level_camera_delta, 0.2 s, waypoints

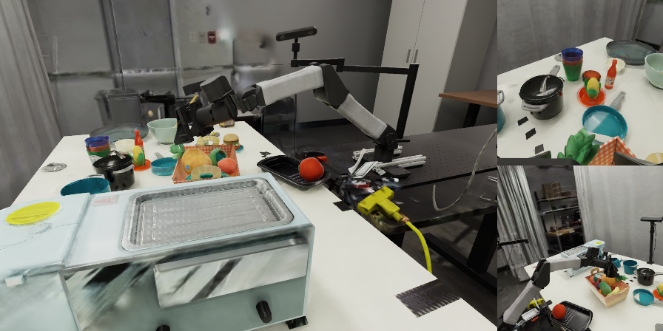R -197 286 867, -86 34 39, 41 -2 91, 73. Camera 441, 0 40 92, 100 0 0

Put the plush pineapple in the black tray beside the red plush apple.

R487519503501500500500
